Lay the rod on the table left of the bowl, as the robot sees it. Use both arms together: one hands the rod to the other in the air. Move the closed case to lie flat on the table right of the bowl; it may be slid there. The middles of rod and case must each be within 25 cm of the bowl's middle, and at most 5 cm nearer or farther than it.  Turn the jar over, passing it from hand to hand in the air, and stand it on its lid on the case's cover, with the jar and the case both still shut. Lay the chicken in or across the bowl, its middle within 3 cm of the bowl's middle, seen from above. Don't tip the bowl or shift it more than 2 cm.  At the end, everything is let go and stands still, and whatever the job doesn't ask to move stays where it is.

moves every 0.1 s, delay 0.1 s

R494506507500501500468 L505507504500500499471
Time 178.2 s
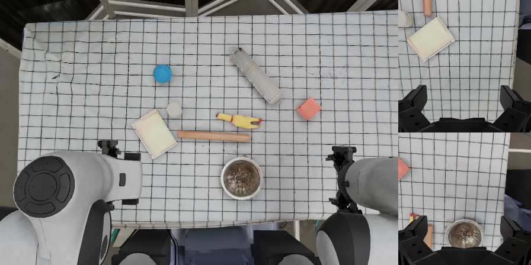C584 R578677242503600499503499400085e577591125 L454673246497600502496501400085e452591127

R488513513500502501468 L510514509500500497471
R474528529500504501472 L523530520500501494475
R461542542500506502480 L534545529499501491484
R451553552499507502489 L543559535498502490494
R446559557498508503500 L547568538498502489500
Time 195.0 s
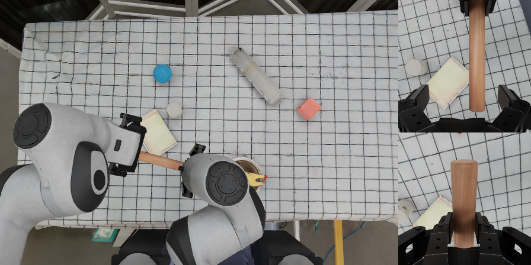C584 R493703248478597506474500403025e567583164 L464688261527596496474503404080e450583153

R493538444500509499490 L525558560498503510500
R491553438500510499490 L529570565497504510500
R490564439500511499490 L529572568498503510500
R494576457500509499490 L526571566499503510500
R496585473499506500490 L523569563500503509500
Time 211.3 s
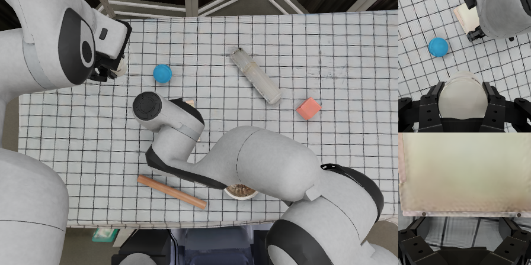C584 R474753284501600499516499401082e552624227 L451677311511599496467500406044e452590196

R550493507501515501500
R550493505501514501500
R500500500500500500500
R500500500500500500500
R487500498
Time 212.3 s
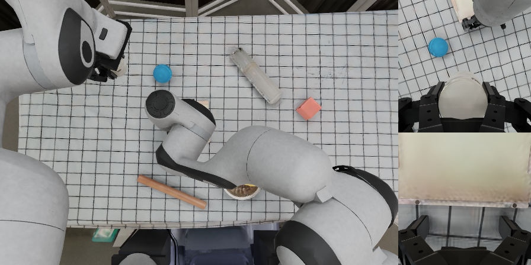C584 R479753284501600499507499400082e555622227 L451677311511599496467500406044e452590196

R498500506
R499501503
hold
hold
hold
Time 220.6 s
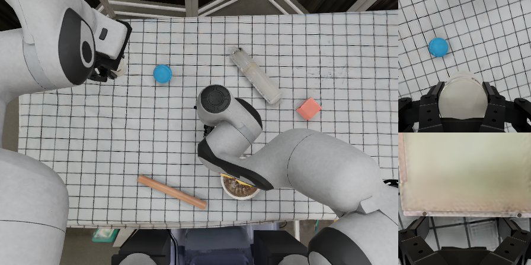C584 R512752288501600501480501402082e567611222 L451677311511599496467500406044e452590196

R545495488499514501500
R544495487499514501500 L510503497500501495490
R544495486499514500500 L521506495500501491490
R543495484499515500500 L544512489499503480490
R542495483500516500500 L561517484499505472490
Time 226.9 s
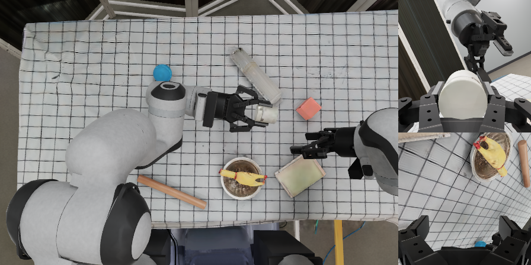C584 R570710265434575503432443454082e581584177 L550704284597488479486541410044e456618230

R500498536499506542500
R497499536498506542500
R493500536498506542500
R476502535498505538500
R460505534498505534500
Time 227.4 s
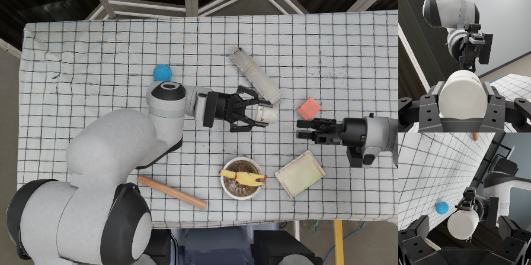C584 R565702276404525511472414458082e597594197 L550704284597489479485541410044e456618230

R449508528498502522500e510532542
R445510521498500512500e496521531
R457510515499499504500
R470509511
R487511508
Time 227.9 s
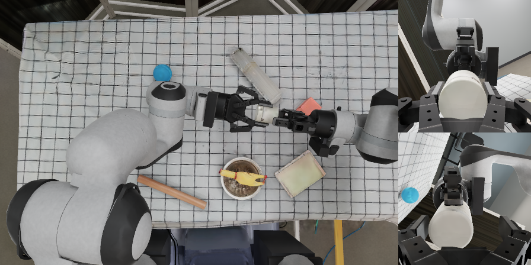C584 R546701283401500514495409458082e601602208 L550704284597489479485541410044e456618230

R499514507498501497500
R503515506498501497500
R504515506498501497500
R504515505498501497500
R504515505498501497500
R503513505498501498500
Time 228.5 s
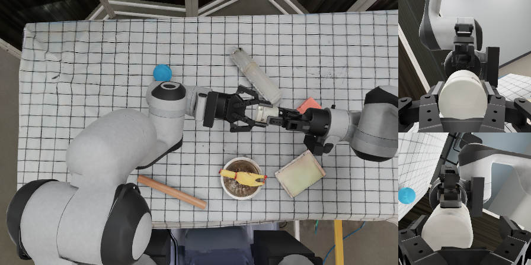C584 R544701284401500514494409458082e599602209 L550704284597489479485541410044e456617230

R502511504
R501507503
R500504501
hold
hold
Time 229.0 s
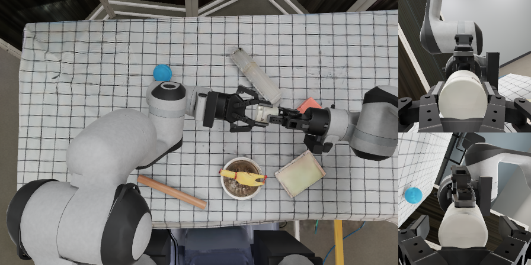C584 R545704285401501515493409459082e600603210 L550704284597489479485541410044e456617230

R499498499
R499498499
hold
hold
hold
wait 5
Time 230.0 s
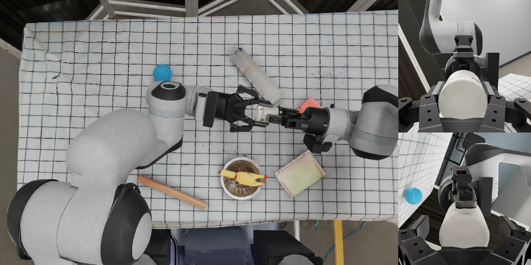C584 R545704285401501515493409460082e600603211 L550703284597489479485541410044e456617230

hold
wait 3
R500501498
R500501498
R501501497500500500460
R503502496500500500460
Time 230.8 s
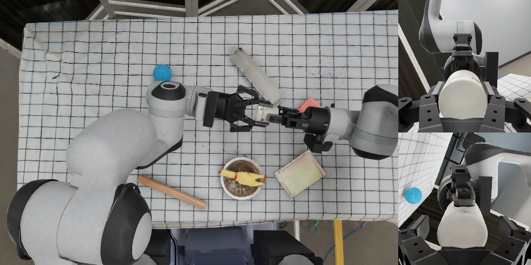C584 R545704285401501515493409460080e600603210 L550703284597489479485541410044e456617230

R503502497500500500460
R503501497500500500460
R502500498500499500460
R501500498500499500460
R500499498500499500460
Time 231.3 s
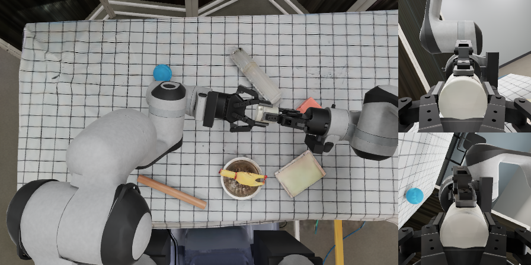C584 R545705285401502515492409460044e600603210 L550703284597489479485541410044e456617230

R500499498500499500460
R500499498500499500460
R500499498
R500499498
R500499498
R500499498
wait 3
L499500501500500500540
L499500501500500500540
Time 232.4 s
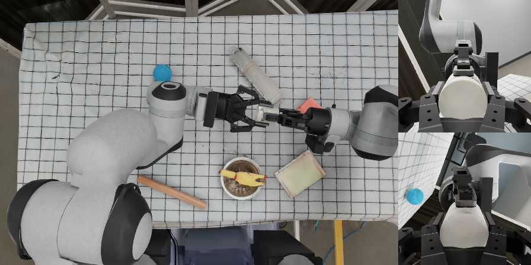C584 R546704285401502514492409460044e600603210 L550703284597489479485541410044e456618230

L499500501500500500540
R500498502 L499500501500500500533
R510498502 L488502502500500500524
R521498501 L477503504500500500515
R537501491500501492490 L452505509500500500506
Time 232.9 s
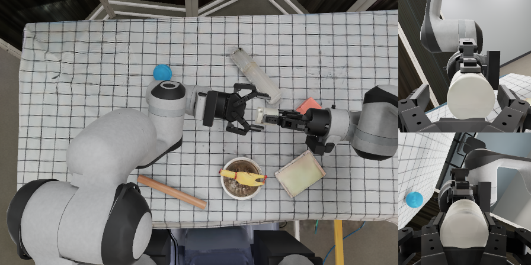C584 R546705283401503512493409460044e600602209 L549704285597489480486541410082e455618230

R551505483499500483490 L431506511
R549507475499499473490 L414503511
R541509470499499464490 L406500511
R529510466499499459490 L406493507500503498500
R522511464499498457490 L409487504500503498500
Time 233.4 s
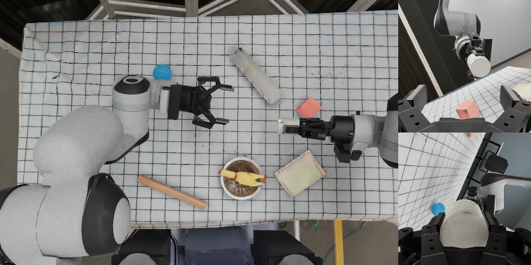C584 R562708276404528508471413461044e598596201 L522706292598490482487541410085e446619230

R520511462499498456490 L414483502500504499500
R521512461499498456490 L417481501500504499500
R523512461500498457490 L433483499500504499500
R524512461500498457490 L448486497499504499500
R525512461501497457490 L472492495499504499500
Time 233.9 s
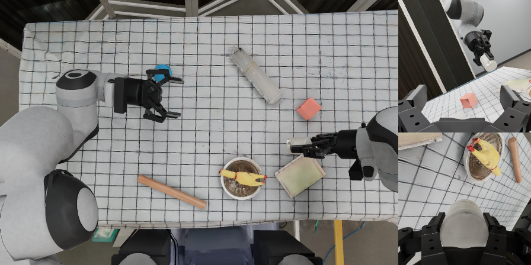C584 R570713263428570502436435460044e585585182 L492701295598490482488541410085e434619228

R525513462501497457490 L489496494499504499500
R525519463501497457490 L500499493500504499500
R525524463502497457490 L502499492500504499500
R522543471502497464490 L502499492500504499500
R519559478503498470490 L501499492500504499500
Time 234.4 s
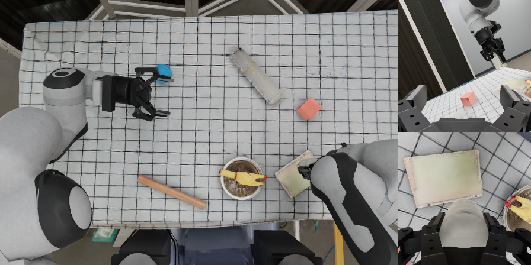C584 R581721247481598495413481455044e573583165 L485699296598490482488541410085e431620228

R514562489503499482490 L500499494500503499500
R505560498502500493490 L500499496
R498547503 L500499498
R494537506502502504490
R493524508502502505490
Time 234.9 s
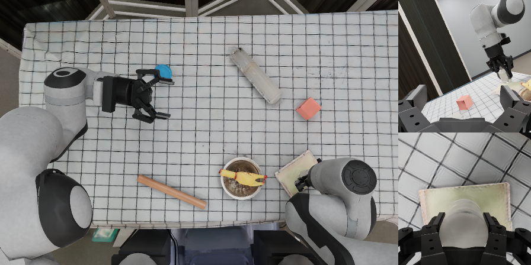C584 R586739240505600495412503453044e575584176 L485699294597489479485541410085e431620228

R493514510502502504490
R495507512502502503490
R497504513503502502490
R498503513503501502490
R498503512503501503490
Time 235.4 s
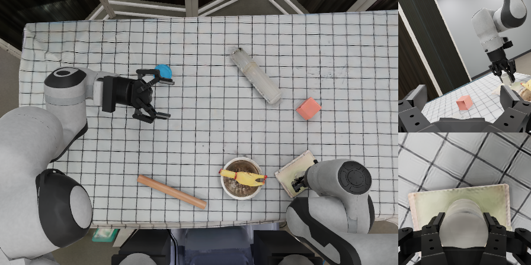C584 R585742239504600495412501453044e580585182 L485699294597489479485541410085e431620228

R498504510502501503490
R498504507
R499503503
R499501501
hold
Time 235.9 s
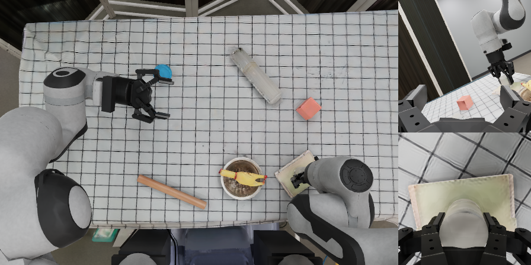C584 R585743242502600497411500455044e582586184 L485699294597489479485541410085e431620228

hold
hold
hold
hold
hold
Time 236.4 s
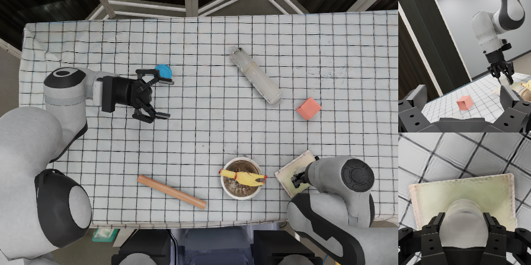C584 R585743242501600498411500454044e582586184 L485699294597489479485541410085e431620228

R499500499500500499540
R499500499500500499540
R499500499500500499540
R499499499500500499534
R499488500500500499525
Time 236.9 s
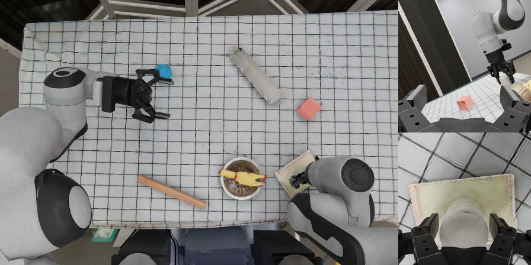C584 R585743242501600497411500454064e582586183 L485699294597489479485541410085e431620228

R499477500500500500517
R500452500500500499509
R503429499
R503425499500498497500
R501430499501498497500
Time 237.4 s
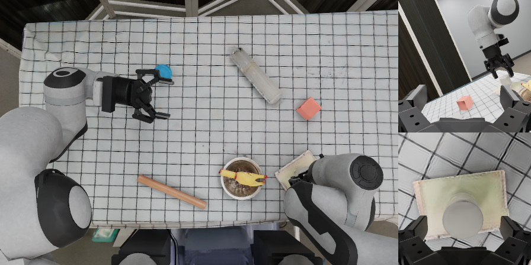C584 R584734244499600496410498456085e574584175 L485699294597489479485541410085e431620228

R500451496
R500472493
R499486493
R498494492
R497497492
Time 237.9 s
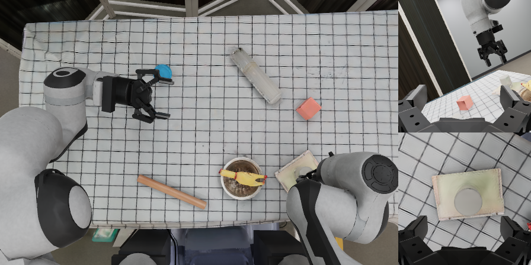C584 R585720245503600498411502455085e563584157 L485699294597489479485541410085e431620228

R497497492
R497496494
R498496496
R499497497
R500498498
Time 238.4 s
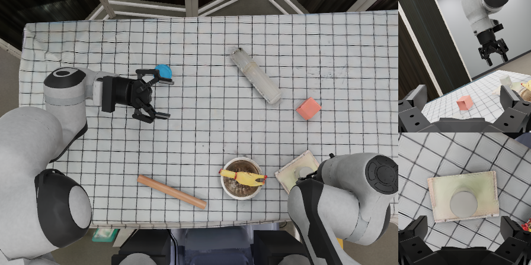C584 R584720243501600497411500454085e563584156 L485699294597489479485541410085e431620228

hold
hold
hold
hold
hold
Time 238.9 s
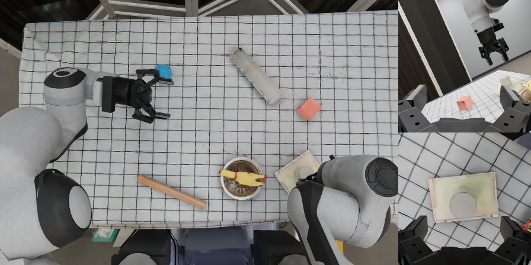C584 R584719243502600497411500454085e562584154 L485699294597488479485541410085e431620228

hold
hold
hold
hold
hold
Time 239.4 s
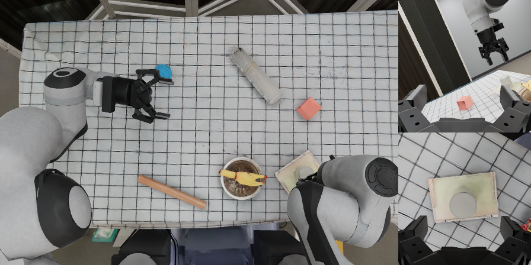C584 R584719243502600497411500454085e562584154 L485699294597488479485541410085e431620228

hold
hold
hold
hold
hold
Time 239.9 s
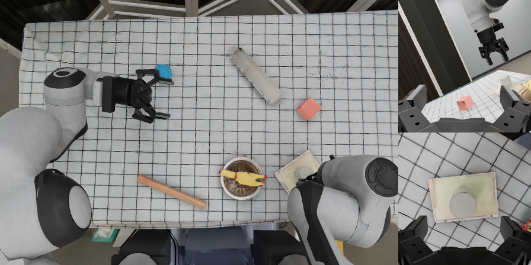C584 R584719243502600497411500454085e562584154 L485699294597488479485541410085e431620228

done
